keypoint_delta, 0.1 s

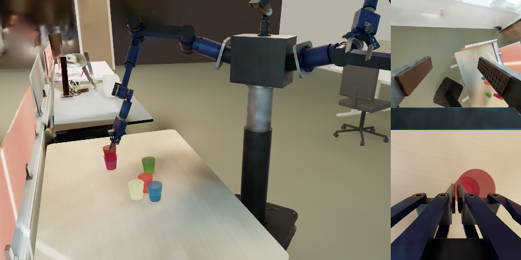R -467 757 1767, -36 93 -7, -49 -13 86, 3. L 605 181 1300, -30 82 -49, -94 -35 0, 75. Base. Head -47 46. Camera 893, 0 34 94, 100 0 0

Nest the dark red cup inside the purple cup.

R499510500499500504503501496 B500500500 E500500
